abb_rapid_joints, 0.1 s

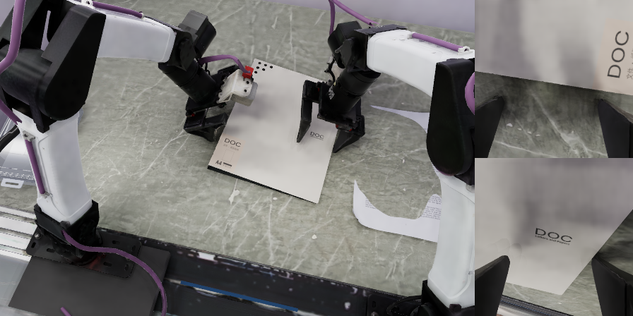R joints 26 128 94 -55 -14 22, 328 -83 23, -9 24 -97, 6 -97 -25, 81. L joints -17 110 65 -32 32 68, 333 140 18, 2 -56 -83, -100 -2 -1, 90. Camera -111 -5 712, 46 10 -88, 22 -97 0
T_ROB_R: MoveAbsJ [26.1,127.8,94.0,-55.1,-14.5,22.3], vmax, fine, tool0;
T_ROB_R: g_MoveTo 80.5;
T_ROB_L: MoveAbsJ [-16.7,110.4,65.4,-32.5,32.2,68.4], vmax, fine, tool0;
T_ROB_L: g_MoveTo 89.6;

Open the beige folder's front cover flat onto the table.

T_ROB_R: MoveAbsJ [27.0,128.5,94.9,-50.4,-15.1,26.4], vmax, fine, tool0;
T_ROB_R: g_MoveTo 80.3;
T_ROB_L: MoveAbsJ [-16.8,111.9,65.5,-30.9,34.2,67.1], vmax, fine, tool0;
T_ROB_L: g_MoveTo 89.9;
